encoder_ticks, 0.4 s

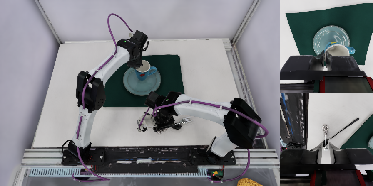R joints 57 90 58 -53 -7 -52, 144 -89 73, -7 15 -99, 94 34 -1, 26. L joints -32 129 121 -56 -14 -24, 454 58 132, 48 -3 -88, -7 -100 -1, 6. Camera -168 6 957, 48 3 -87, 0 -100 -3
2693,3069,2710,1442,1964,1457,26,1689,3517,3430,1413,1887,1773,6

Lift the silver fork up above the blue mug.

2748,3190,2704,1475,2075,1507,27,1703,3463,3249,1575,1930,1809,0
